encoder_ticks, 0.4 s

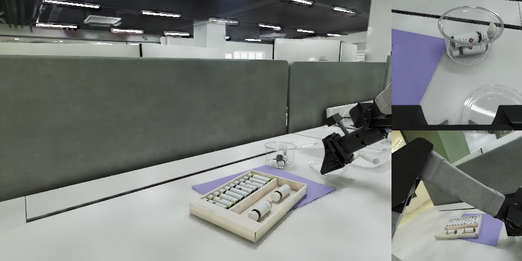R joints -39 135 84 -3 -41 -39, 455 -254 18, 77 22 -60, 26 -97 -2, 29. Camera 56 535 330, 80 -56 -21, -57 -82 -3
1602,3578,3004,2019,1582,1600,29

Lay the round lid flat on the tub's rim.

1602,3578,3009,2021,1584,1601,30
